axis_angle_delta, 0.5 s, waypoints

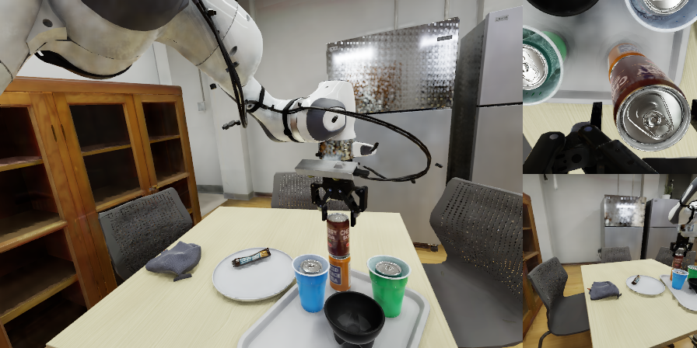R 630 -318 203, 0 0 -100, 35 94 0, 72. Camera -12 -339 501, 92 32 -24, 30 -95 -10

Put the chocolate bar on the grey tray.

position: 1.4 5.9 4.6; rotation: -0.39 0.23 -0.89 3.9; gripper: 7.2
